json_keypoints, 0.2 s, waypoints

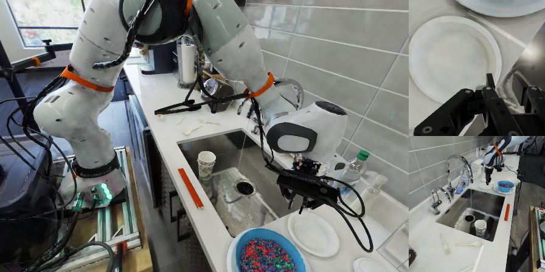R 556 -349 247, 4 -6 -100, -52 85 -7, 29. Camera 105 -601 774, 35 76 -55, 92 -39 5
{"arm": {"points": [551.6, -342.2, 366.9, 568.9, -370.1, 248.9, 543.6, -328.6, 245.4]}}

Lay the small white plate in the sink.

{"arm": {"points": [555.4, -347.1, 362.4, 572.3, -373.7, 244.1, 547.1, -332.7, 241.1]}}
